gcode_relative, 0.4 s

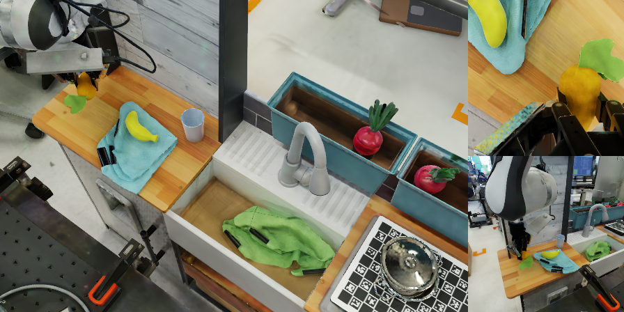R 583 261 73, 0 0 -100, -69 73 0, 28. Camera 235 -401 876, 42 32 -85, 60 -80 0

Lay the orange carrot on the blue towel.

G91 G1 X-4.7 Y-12.2 Z3.2 A0.1 B0.1 C1.9 S0.4
